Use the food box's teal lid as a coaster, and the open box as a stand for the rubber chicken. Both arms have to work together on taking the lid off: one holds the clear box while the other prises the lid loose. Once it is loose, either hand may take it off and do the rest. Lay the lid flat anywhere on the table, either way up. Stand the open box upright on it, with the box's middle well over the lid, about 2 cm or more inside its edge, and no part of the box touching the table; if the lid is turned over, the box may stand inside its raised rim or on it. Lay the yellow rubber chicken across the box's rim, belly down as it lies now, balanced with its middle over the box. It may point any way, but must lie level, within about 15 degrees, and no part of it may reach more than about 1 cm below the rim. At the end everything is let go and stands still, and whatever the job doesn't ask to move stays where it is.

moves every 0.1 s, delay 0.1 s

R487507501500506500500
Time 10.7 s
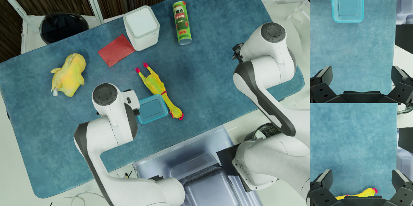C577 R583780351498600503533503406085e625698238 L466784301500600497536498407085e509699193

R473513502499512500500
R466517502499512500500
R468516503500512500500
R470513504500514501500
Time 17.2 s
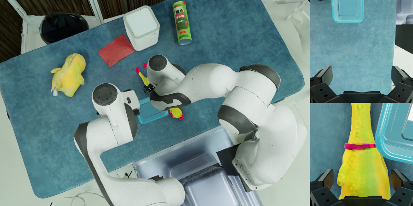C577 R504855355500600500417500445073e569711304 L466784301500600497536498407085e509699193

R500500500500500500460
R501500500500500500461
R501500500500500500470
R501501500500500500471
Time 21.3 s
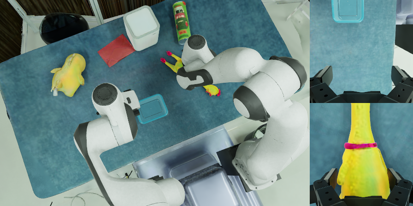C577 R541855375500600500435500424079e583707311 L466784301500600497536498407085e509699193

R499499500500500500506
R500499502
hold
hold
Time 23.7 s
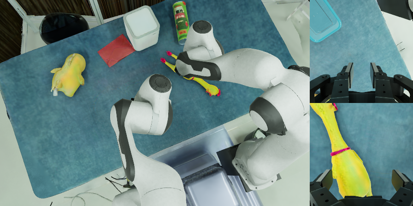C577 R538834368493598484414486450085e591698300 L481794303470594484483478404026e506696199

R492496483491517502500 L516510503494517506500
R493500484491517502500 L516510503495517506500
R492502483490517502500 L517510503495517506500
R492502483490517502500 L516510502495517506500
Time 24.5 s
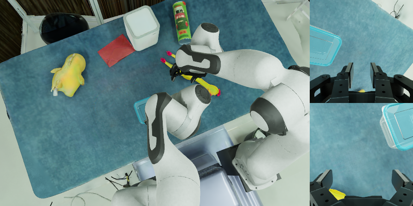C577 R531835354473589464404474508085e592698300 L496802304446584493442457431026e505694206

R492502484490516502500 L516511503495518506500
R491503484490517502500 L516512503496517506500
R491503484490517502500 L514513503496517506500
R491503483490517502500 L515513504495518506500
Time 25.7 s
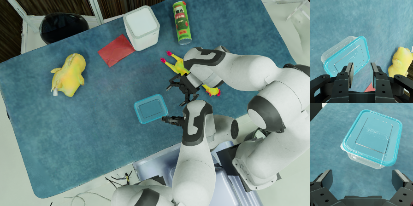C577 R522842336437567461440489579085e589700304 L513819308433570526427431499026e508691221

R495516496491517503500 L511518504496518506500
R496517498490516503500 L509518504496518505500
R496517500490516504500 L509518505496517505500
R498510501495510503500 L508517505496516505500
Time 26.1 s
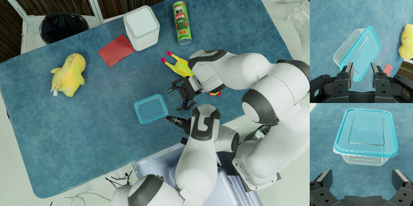C577 R520849335426560469462500592085e587703308 L518826310437567540436426522026e509691229

R499502500 L506514504497513505500
R498496500 L505512503497510503500
R499498500 L503505503499506501500
L503505502499505501500
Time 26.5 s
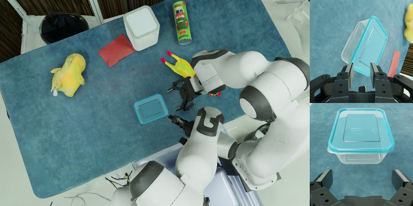C577 R520850335424559471464500593085e586705310 L520830310440565546444424534026e509692235

L503505502499506502500
L503508501498506502500
L502508502499506502500
L503507503499506502500
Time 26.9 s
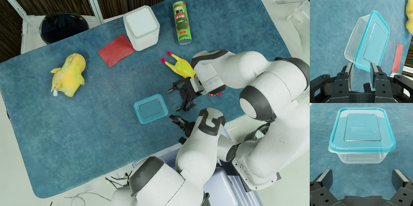C577 R520850335424559471464500593085e586705310 L521833311442565550449424540026e509692238

L502506502499505501500
L501503501
hold
hold
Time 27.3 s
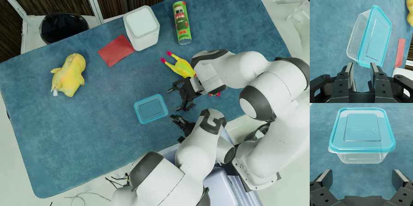C577 R520850335424559471464500593085e586705311 L521835312444564552453424544026e509693241

hold
R492506497 L497505504
R486511495 L494510507
R483514495 L493513508
R489510497 L495510507
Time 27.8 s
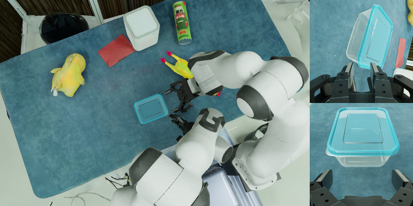C577 R515853333425559470463501593085e584707312 L519838313444565552452424544026e509693245

R493506499 L497506507
R495505499 L497506505
R494506498 L496508505
R495505499500499500500 L497507505
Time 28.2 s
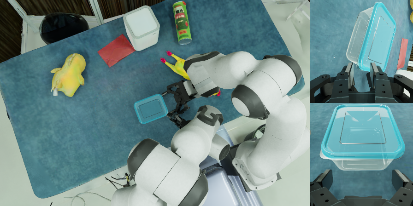C577 R513855332424558470464500593085e581709314 L518840315444565552453424544026e508695250

R495505499 L497505505
R496505499 L497505505
R496504499 L497506504
R498502500 L498504503
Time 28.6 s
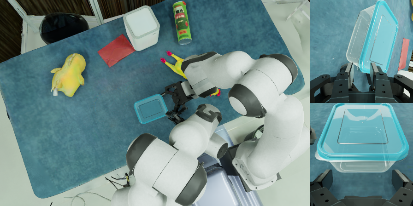C577 R511857331425558469463501593085e579711315 L516842317444565552453424544026e507696254

L500501502
hold
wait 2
R498501499
R497502498
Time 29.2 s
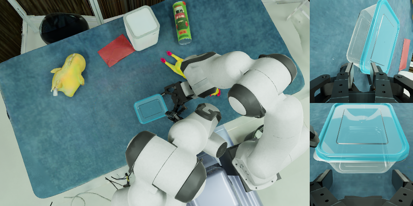C577 R511857331425558470463500593085e579711315 L516843317444565552452424544026e507696256

R495502498
R495502499
R497501500
hold
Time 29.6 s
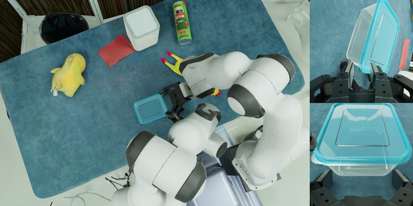C577 R509858331425558470463500593085e578712315 L517843317444565552453424544026e507696256

R500500500500501500487
R500500500500501500487
R501500500501500500489
R501500499501500499490
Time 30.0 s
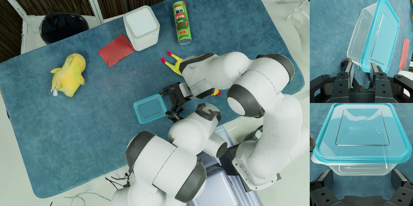C577 R509858331424558470464500593082e578712315 L517843317444564552453424544026e507696256

R501500499500500499490
hold
hold
hold
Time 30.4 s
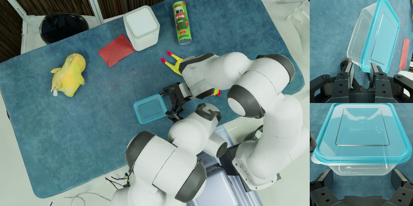C577 R509858331425559470464500593082e578711315 L516843317444565552453424544026e507696256

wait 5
L496503502
L492506503
L492507504
L494505504
L498500504
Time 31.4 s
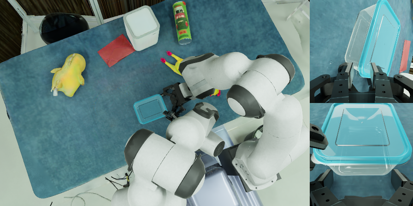C577 R509858331425559470463500593082e578711315 L514844318444564552453424544026e506697258

L499499502
L500496500
L500493500
L500491499
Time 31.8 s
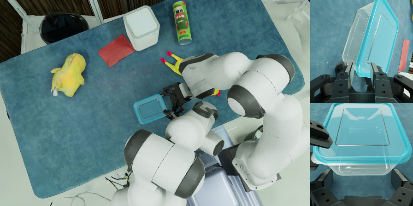C577 R509858330425559470463500593082e578711315 L514843319444565552453424544026e506697257

L499489500
L499491501
L499493500
L498496502
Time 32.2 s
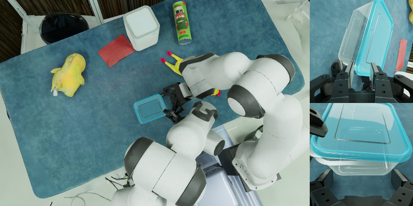C577 R509858331425559470463500593082e578711315 L514840319444564552453424544026e506695252

L498498504
L496500504
L496501504
L497501503
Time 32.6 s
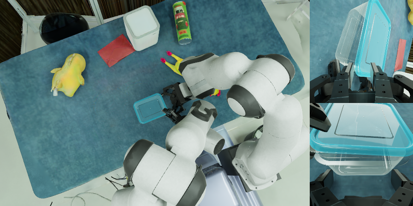C577 R509858331425559470463500593082e578711315 L513839320444564552453424544026e506694251

L498501502
L500501501500500500474
L500501501500500500474
L500501500500500500478
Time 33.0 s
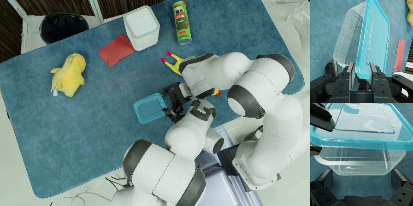C577 R509858331425559470463500593082e578711315 L512839321444564552453423543020e506694251

L500502499499500500483
L500502499499500500483
L500502499500500500483
hold
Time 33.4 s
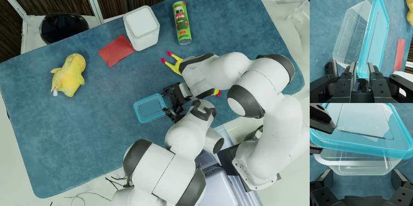C577 R509858331425559470463500593082e578711315 L512839321444564552453423544017e506695251

hold
hold
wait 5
L498494500
L496487501
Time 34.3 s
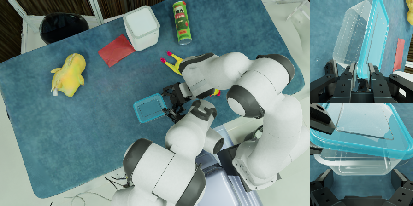C577 R509858331425559470463500593082e578711315 L512839321444564552453423543017e506694250

L491477503
L487473503
L484471503499500499485
L483470504499500499487
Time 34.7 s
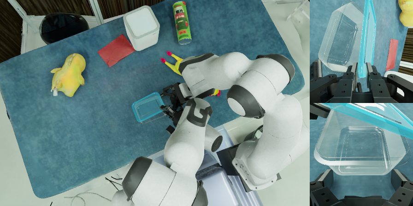C577 R509858330425559470463500593082e578711315 L509830322444564553453423543012e506692238

L488479503499500500489
L491479501500500500490
L492474502500500500491
L484470507500500500491
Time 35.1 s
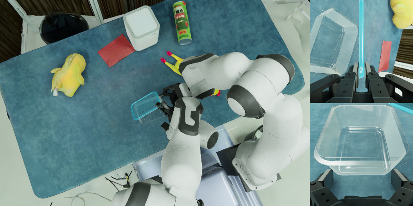C577 R509858330425559470463500593082e578711315 L504820324444564552453424544009e506691225

L481477510
L482492518
L485493528
R500500501500500500514 L494497536501500500491
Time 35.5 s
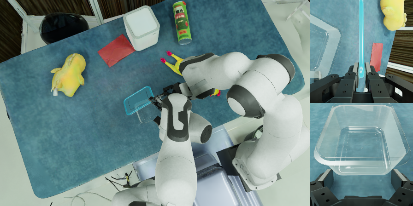C577 R509858331425559470463500593082e578711315 L496812329444565552452424544009e506691219

R500500500 L500503537
L503504528
R506497502 L502503529500499501491
R512494505 L501501531
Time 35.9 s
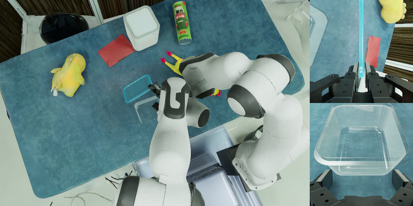C577 R509858331425559470463500593085e579711315 L496814342444565551452424544009e503691234

R514493505 L503502529
R518485506 L502507525
R522480506 L502507522
R526472509 L503509526
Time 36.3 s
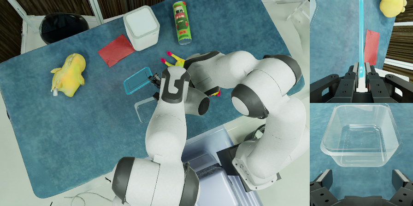C577 R516853334425559471464500593085e583708313 L496817354443565551452424544009e500693247

R517482505 L502506518
R515487508502496500500 L503513514
R517488514504491499500 L505520514
R518485518504493499500 L505523515
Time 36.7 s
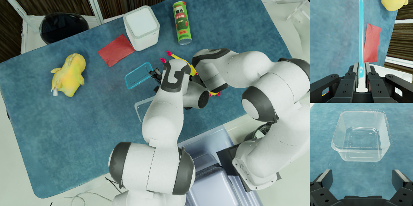C577 R523847337426560469460498592085e588703309 L497821360443565551452424544009e498696256

R519482517503493500500 L503524510
R520485514504491500500 L501520503
R517486515504493499500 L501518500
R518484518504494500500 L505519499
